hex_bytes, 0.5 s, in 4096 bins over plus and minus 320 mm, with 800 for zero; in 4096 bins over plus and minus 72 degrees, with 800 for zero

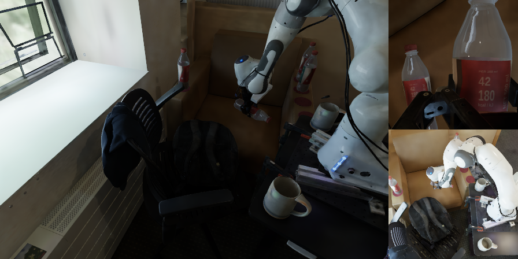R 344 749 1029, 34 94 6, -70 30 -65, 62. Camera 588, 1 65 76, 100 -1 0

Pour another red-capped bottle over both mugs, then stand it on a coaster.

803801802800800800C1E
